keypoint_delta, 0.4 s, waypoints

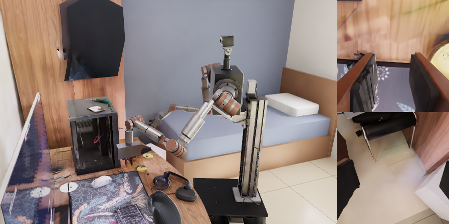R -176 1043 2450, -74 67 2, 4 2 100, 72. L -245 930 1619, -6 99 16, 92 0 39, 26. Base. Camera 988, 0 34 94, 100 0 0

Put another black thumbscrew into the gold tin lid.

R500500500500500500500500500 L450497458510500490512500515 B500500500
